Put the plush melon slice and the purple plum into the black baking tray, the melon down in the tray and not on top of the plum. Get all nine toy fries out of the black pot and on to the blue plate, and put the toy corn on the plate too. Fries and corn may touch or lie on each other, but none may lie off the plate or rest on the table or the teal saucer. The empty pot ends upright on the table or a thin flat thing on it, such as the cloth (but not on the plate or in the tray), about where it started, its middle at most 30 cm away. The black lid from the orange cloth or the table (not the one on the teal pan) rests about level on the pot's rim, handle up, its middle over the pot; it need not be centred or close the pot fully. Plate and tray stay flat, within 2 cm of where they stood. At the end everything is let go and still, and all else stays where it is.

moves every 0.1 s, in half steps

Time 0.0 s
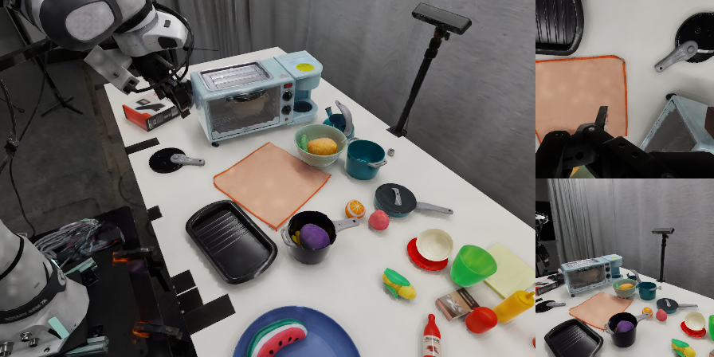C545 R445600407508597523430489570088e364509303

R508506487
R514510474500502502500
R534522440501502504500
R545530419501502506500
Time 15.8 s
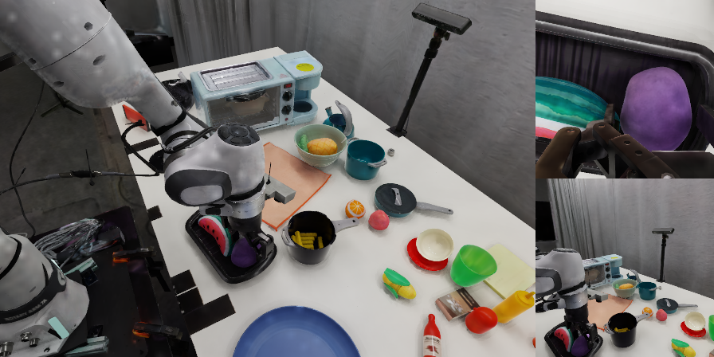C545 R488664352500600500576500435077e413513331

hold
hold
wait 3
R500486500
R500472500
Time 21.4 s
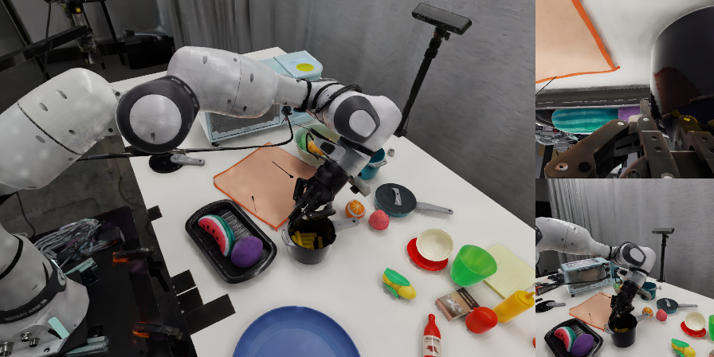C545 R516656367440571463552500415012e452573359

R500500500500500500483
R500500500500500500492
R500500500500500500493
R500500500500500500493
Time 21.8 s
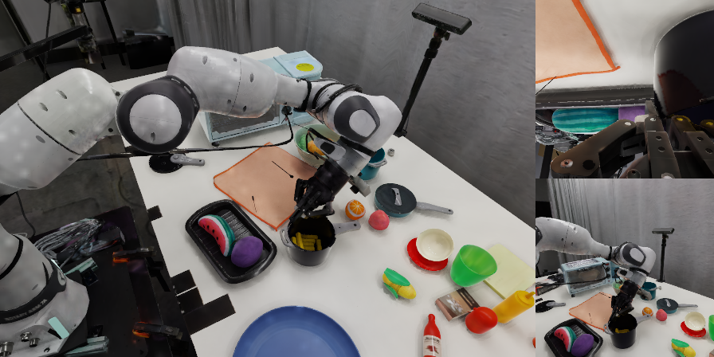C545 R516655367440571463552500415007e451572359

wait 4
R500486498
R500470498
R498442476509494491493
R495428452518490483493
R486438419526484474493e392318524
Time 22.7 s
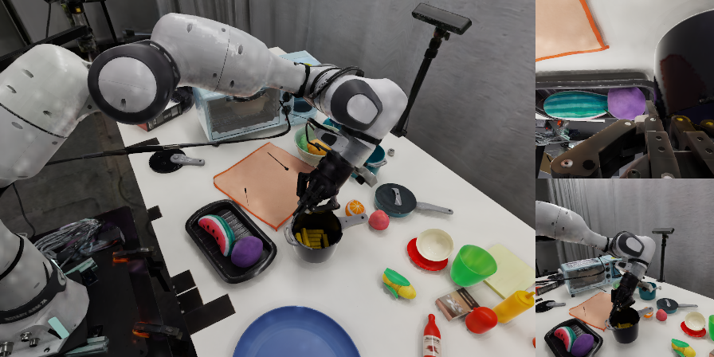C545 R518647363445576465555501416007e447560360

R480458404532480469493e385330499
R485486395533476463493e392352469
R482496391537476462493e403362433
R483494387537476462493e415376405
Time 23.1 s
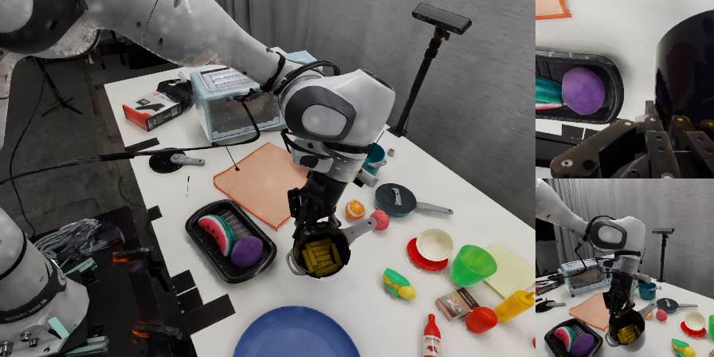C545 R517640341472594481569506428007e426529353

R482498391535478464493
R486506405533476465493
R491510410531476465493
R490508419530482469493
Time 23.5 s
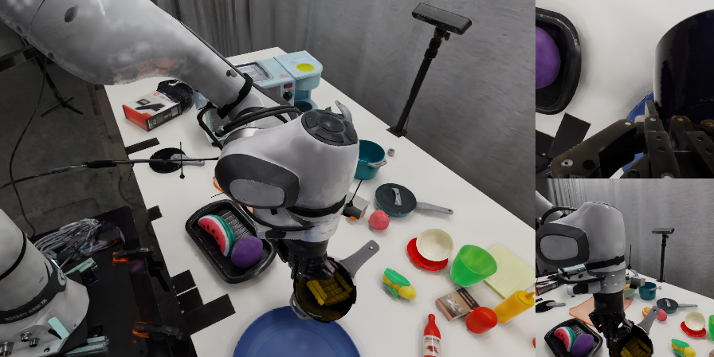C545 R515640322496600500580503440007e415514333

R492504432527484476493
R496504462518486483493
R499506480510492488493
R500504500505496495493
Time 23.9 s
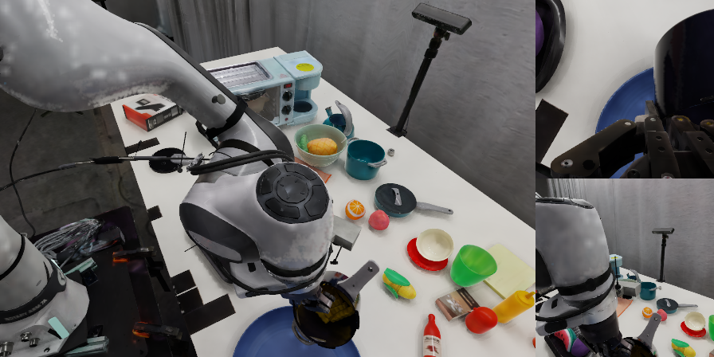C545 R514641310509599514584500446007e412511324

R499502506
R499500506
R499500506
R499500504
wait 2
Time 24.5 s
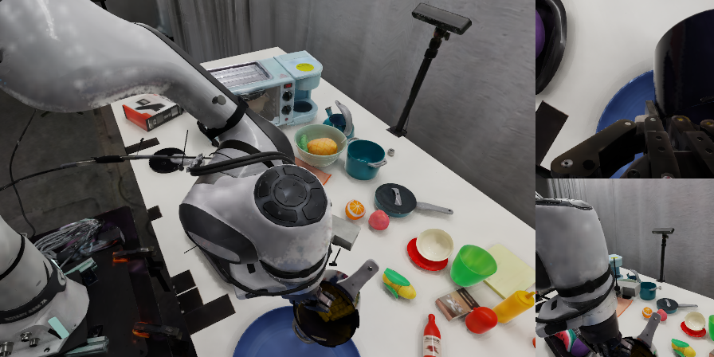C545 R514641311509598515585500447007e412511324

hold
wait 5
R500502498505500495493
R497506496511500492493
R495514493528500482493
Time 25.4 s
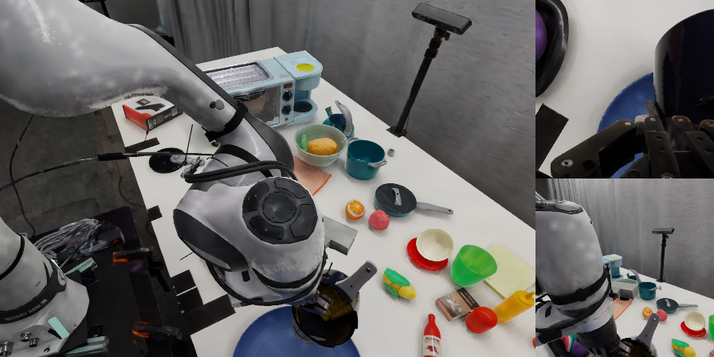C545 R513642311513597522585500447007e412511322

R495520491541500474493
R494526485550500466493
R494530485552498466493
R498528484551496464493
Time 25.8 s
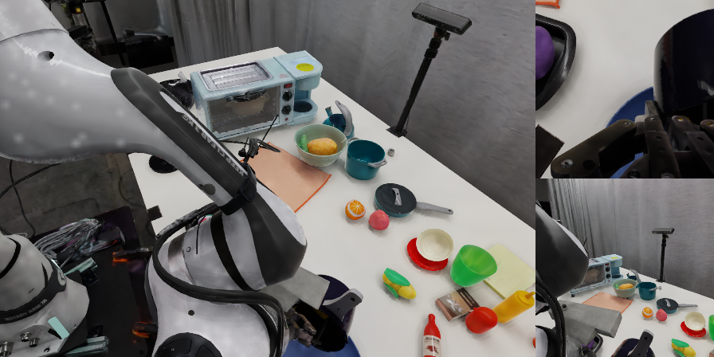C545 R511646308533578554585500448007e417514319

R497526480549494460493
R495516481544492457493
R495510481542492453493
R493510477540492456493
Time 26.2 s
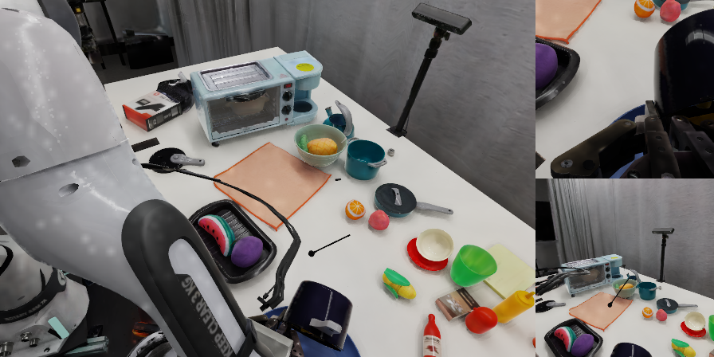C545 R510650308546544577588490453007e434524314

R484508460542496453493
R488498445533500461493
R497500478528498468493
R500500500500500500493
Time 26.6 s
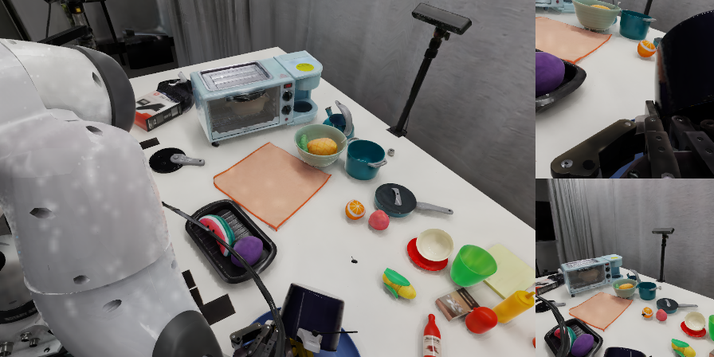C545 R507652309547523585588482457007e445535306

R500500500500500500493
R513480490505504491493
R504494485503504495493
R501504506
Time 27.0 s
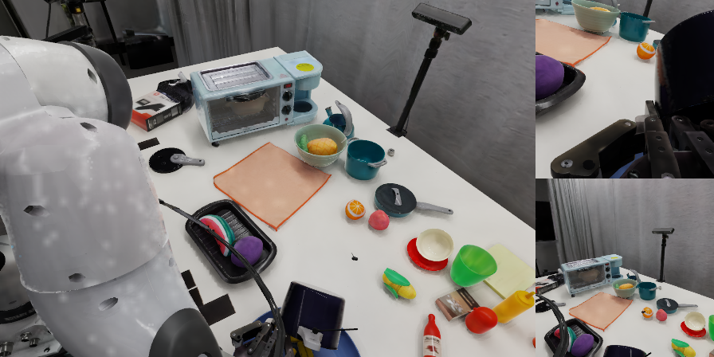C545 R508650308548521585587481456007e444534306

R503502504
hold
hold
hold
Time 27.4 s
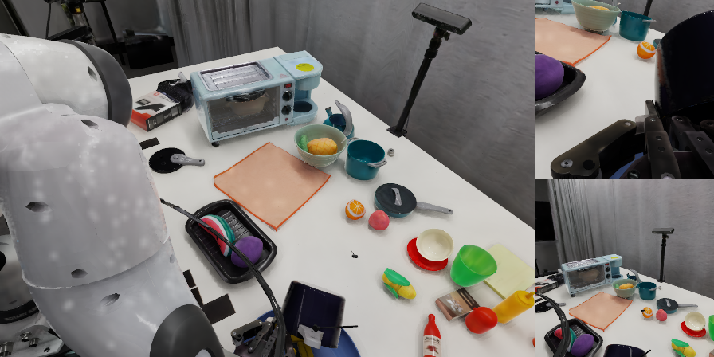C545 R508650309548522585587481455007e444534306

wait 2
R504502499502504500493
R506502499504506497493
R506502499503508495493
R506502497503508495493
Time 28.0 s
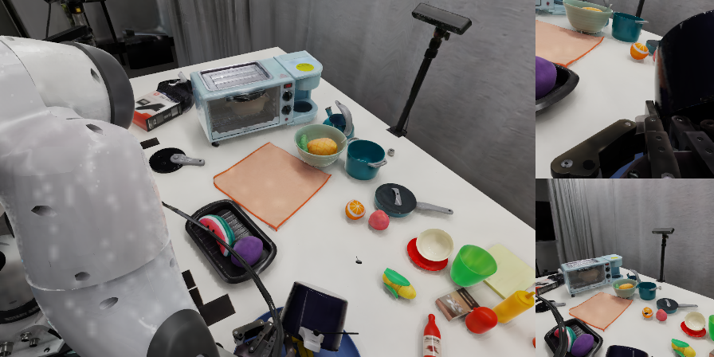C545 R510650308552519583585480451007e444534306

R506500497503510495493
R506500499503508495493
R504500497503510495493
R503500495503510495493
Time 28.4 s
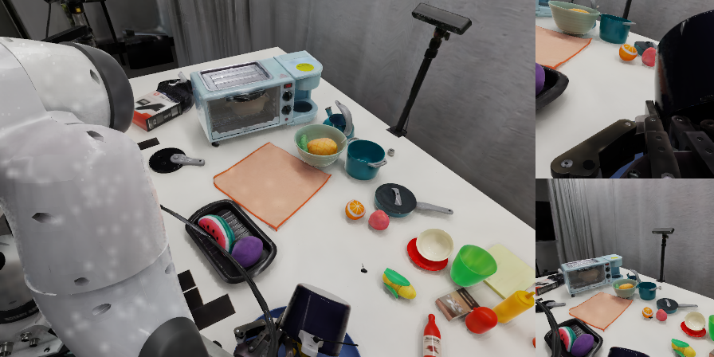C545 R511650308558517579581479445007e444535306

R506500497503510495493
R506498497503508495493
R506500499503508495493
R506500499503508495493
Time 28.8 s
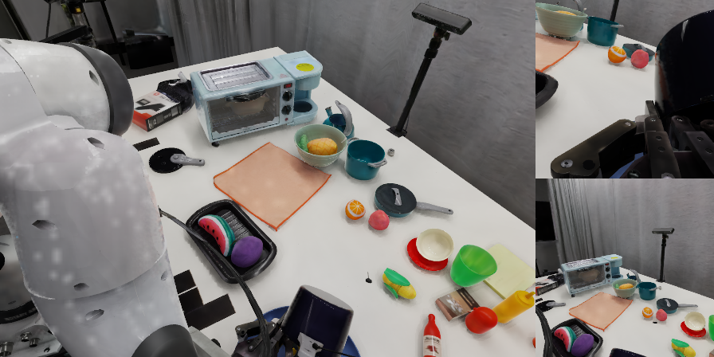C545 R512650307564513576577478439007e444535305

R506502499503510495493
R506500497503508495493
R506500499503508495493
R506500499503508495493
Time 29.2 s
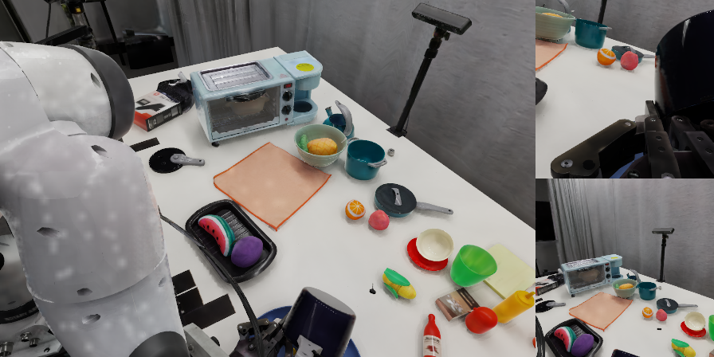C545 R513650307569510572572477434007e445535305

R506502499503510495493
R506502497503510495493
R504500497504506497493
hold
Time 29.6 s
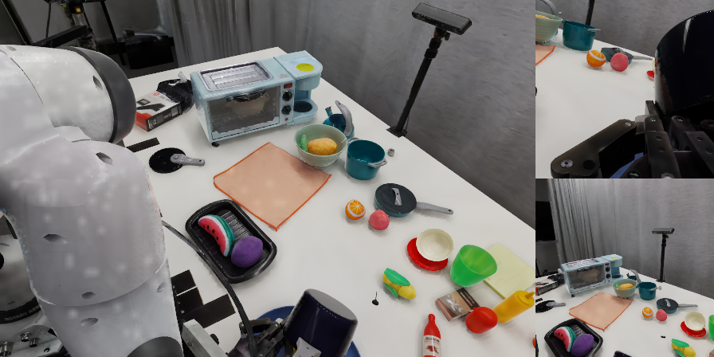C545 R514650306573508568568477430007e445536305

hold
hold
R503496506497500505493
R504492512492500513493
R508482527482500529493
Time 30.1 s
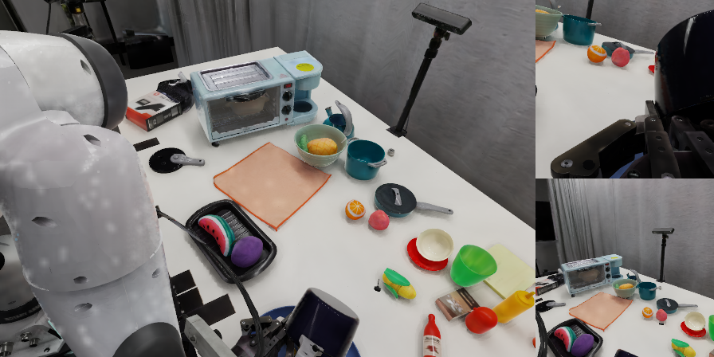C545 R515650308572515568569479431007e441531307

R509474537477500538493
R510472541474502540493
R508480537474502540493
R505486536474502540493
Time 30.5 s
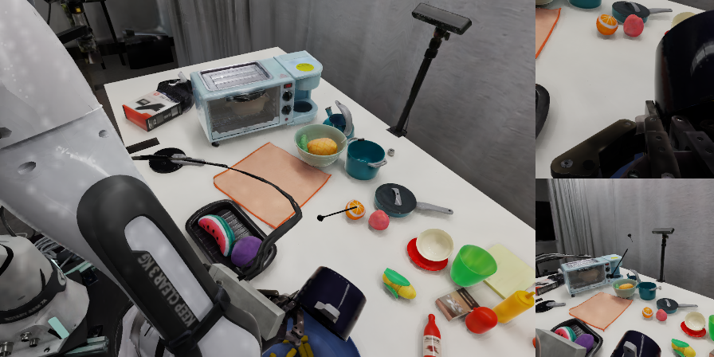C545 R517645316564547561573487433007e422516316

R508484537474502540493
R506486540471502539493
R506488540469502539493
R504492542470502541493
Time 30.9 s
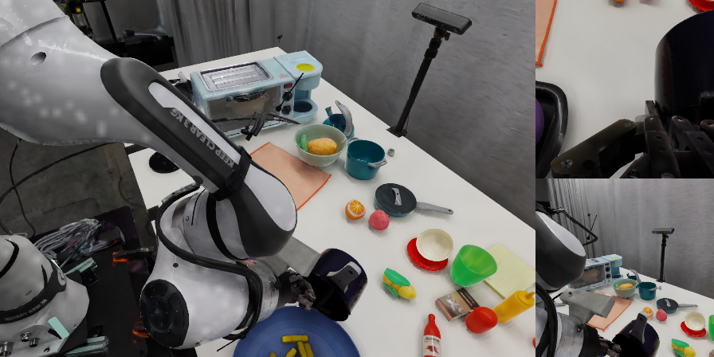C545 R518643323550571549574494433007e412511319

R504494526479502525493
R501496522481502523493
R498496510487502518493
R502492528479500525493
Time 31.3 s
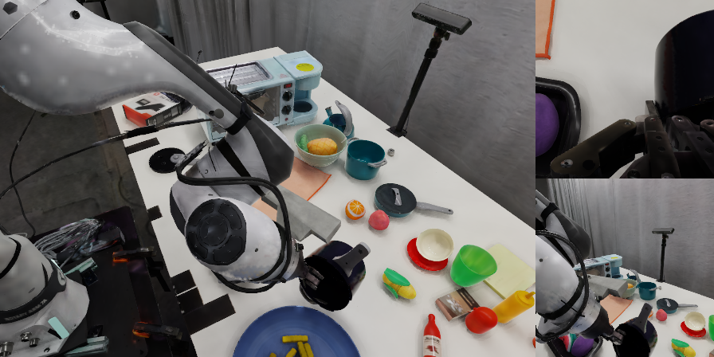C545 R518642330534587536574499433007e411511322

R502494530481502521493
R500498530476502528493
R503496524477504524493
R503496536466504533493
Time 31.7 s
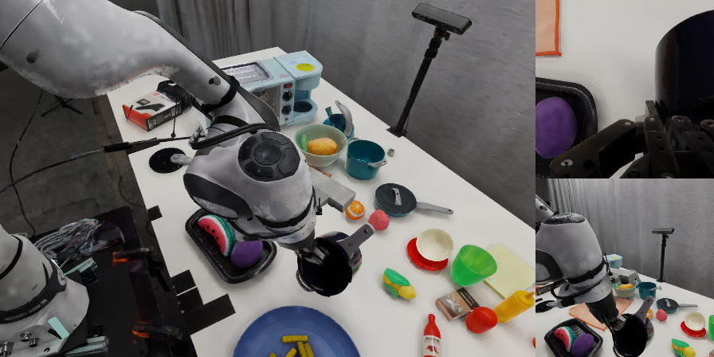C545 R518641336520595523574501432007e411511325

R501500550460504542493
R503500564450504548493
R510500565450504546493
R505506560452504545493
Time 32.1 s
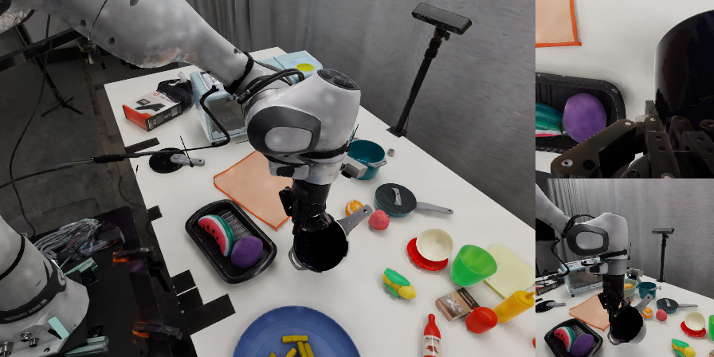C545 R517642349489599492571502430007e420518340

R505506558452504545493
R507510564454502543493e592630590
R508516566456502543493e598662575
R510528551463504536493
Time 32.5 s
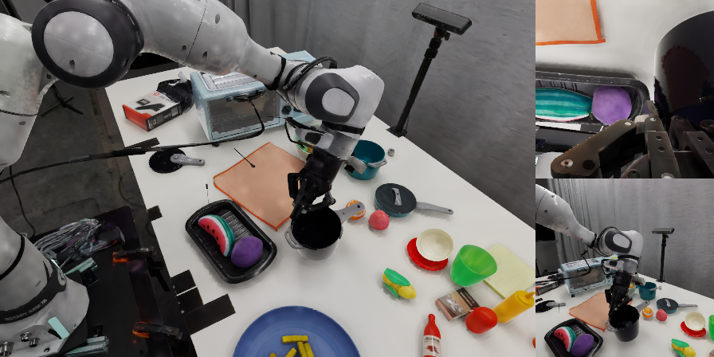C545 R517646362457581459569500428007e438546360

R508536543468504531493e585688528
R505540532481502519493e553636514
R505536518493500507493e525580506
R505518503
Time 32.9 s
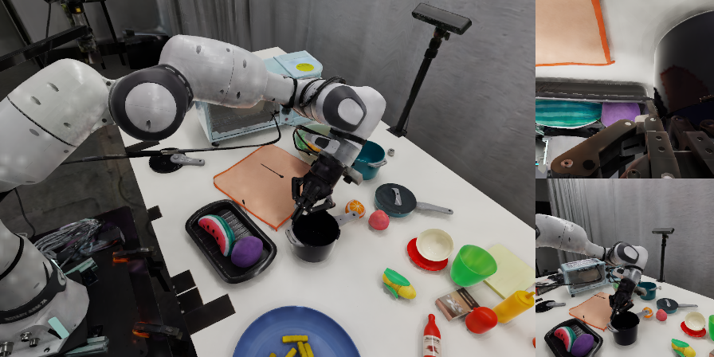C545 R517655367448570451569500427007e448570363

R502502498
hold
R498506500
hold
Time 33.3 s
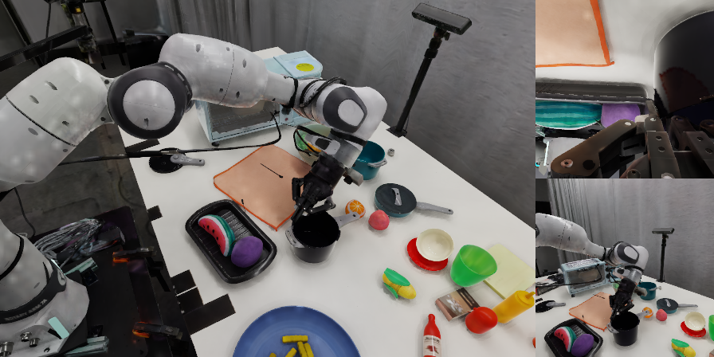C545 R517655367448571452568500427007e448569363

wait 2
R502502500
R502504500
R500504500500500500533
R500504500500500500533
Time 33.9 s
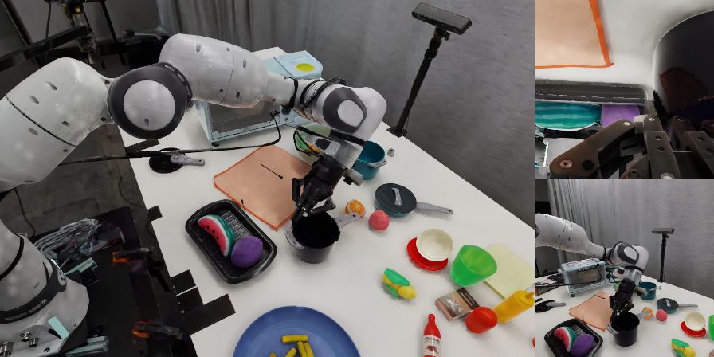C545 R517655367448571452569500427013e448569363

R500502500500500500531
R500502500500500500522
R500502500500500500513
hold
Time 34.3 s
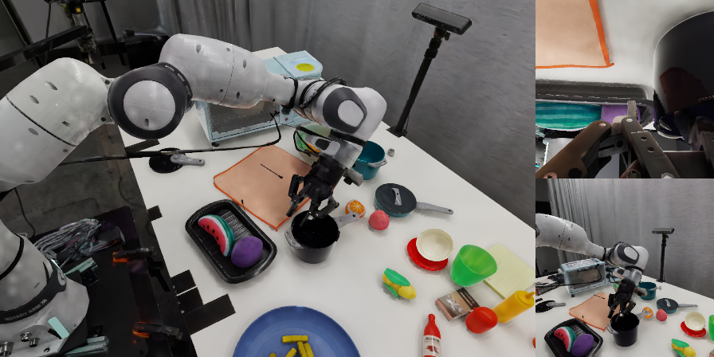C545 R517655367448571452568500427040e448569363

hold
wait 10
R500484500
R500466500
R480438517507486503500
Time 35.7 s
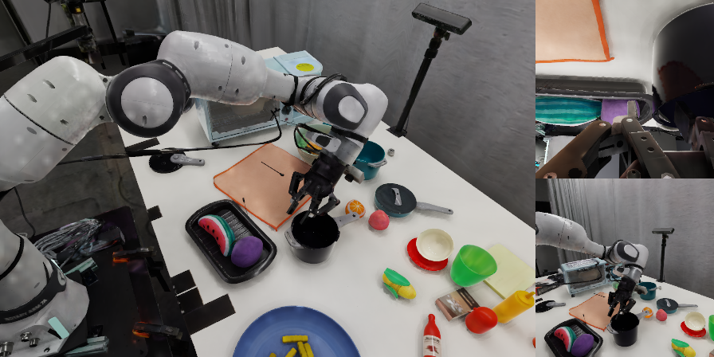C545 R517651367449571452570501428040e446565364

R462422532511472504500
R424450560517452506500
R404490573525436508500
R394516574527432508500e383386515
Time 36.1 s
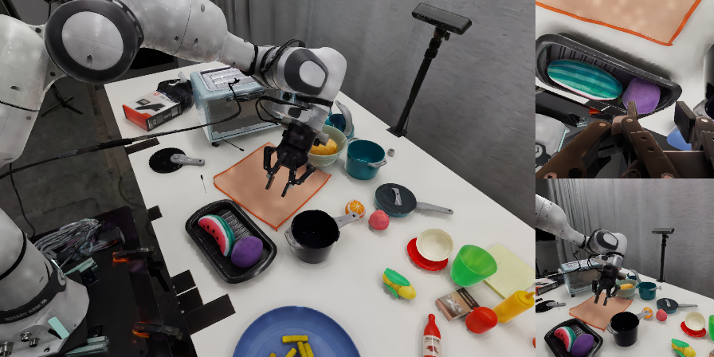C545 R502643382464577447591515461040e429544368

R399508571529432508500e396398491
R404498573531434507508
R402500573531434507508
R402506575529432508506
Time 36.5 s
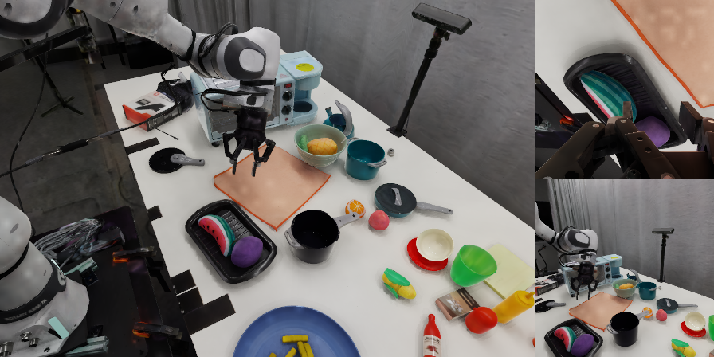C545 R481644399484587453596525515048e411527364

R404506577529432506500
R404504579529434508500
R402502577529434508500
R406502578529434508500
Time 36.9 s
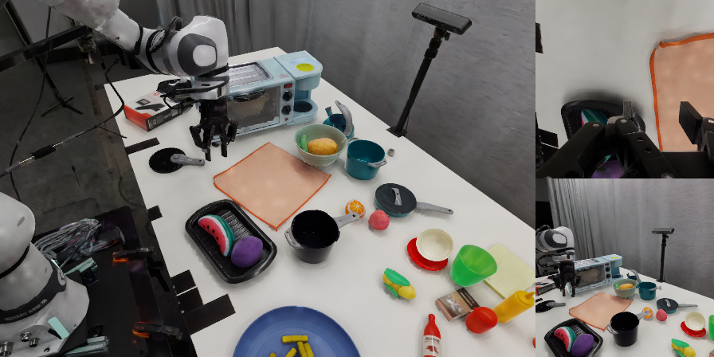C545 R463644415497594467578523559048e402518356

R403504581531432507500
R404504579529434508500
R406502577530438510500
R421502564524448509500
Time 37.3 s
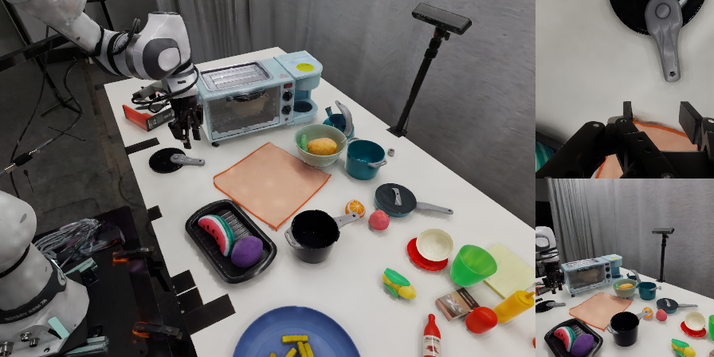C545 R441645434502600491534508594048e396514350

R435500554519458507500
R461500534513472504500
R473498522508482503500
R489498508504492501500
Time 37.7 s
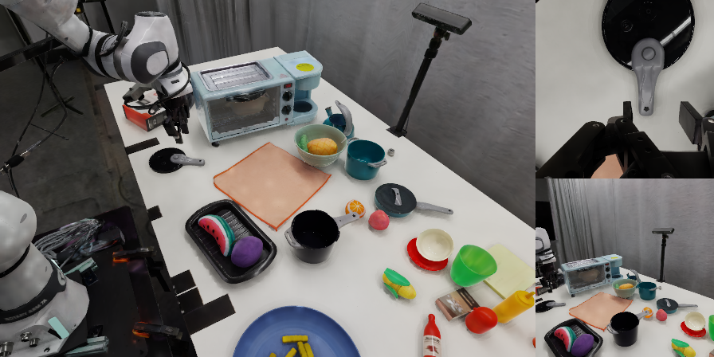C545 R434646440500600499516501599048e394514350

R492498503
hold
hold
R498496502
R498496500
